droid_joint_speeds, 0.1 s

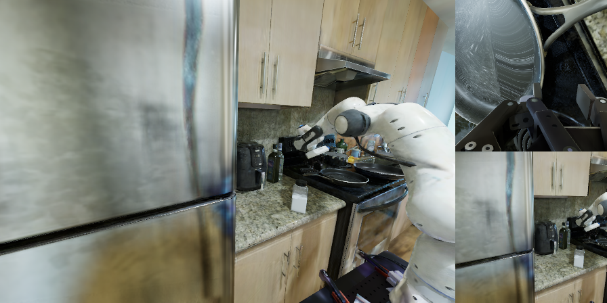R joints -12 38 -15 -81 -19 117 13, 622 -375 139, -19 -40 -90, 45 77 -44, 42. Camera -58 617 484, 91 -37 -21, -38 -93 0

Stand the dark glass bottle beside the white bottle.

[0.18, -0.67, 0.05, -0.79, -0.07, 0.67, 0.19, 0.52]
